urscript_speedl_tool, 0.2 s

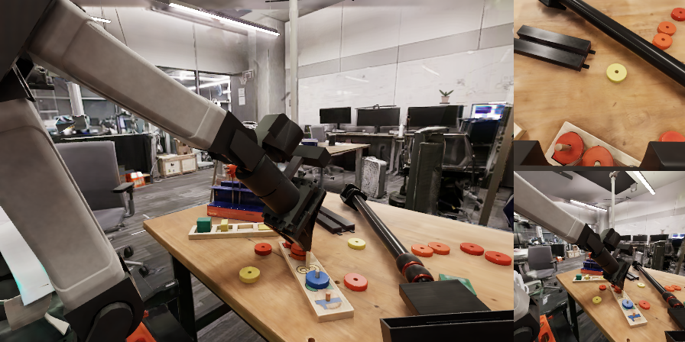R 73 236 441, 57 71 42, 59 0 -81, 32. Camera 276, -1 21 98, 100 3 0

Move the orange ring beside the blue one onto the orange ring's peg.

speedl(in_tool([-0.007, -0.001, -0.009, -0.01, -0.02, 0.00]), a=5)
rq_move(92)
